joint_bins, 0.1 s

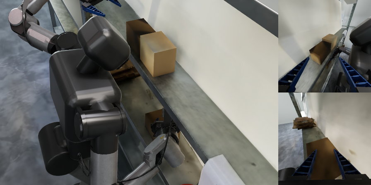R joints 3 -23 2 -127 106 -66 37, 325 -32 110, 38 85 -37, 91 -41 0, 57. L joints 71 69 112 -112 -1 -76 -42, 192 253 549, 51 -82 -26, -85 -53 0, 100. Camera -175 -914 1163, 29 69 -66, 92 -39 0

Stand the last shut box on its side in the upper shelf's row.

128 128 128 128 128 128 128 140 128 128 128 128 128 128 128 255
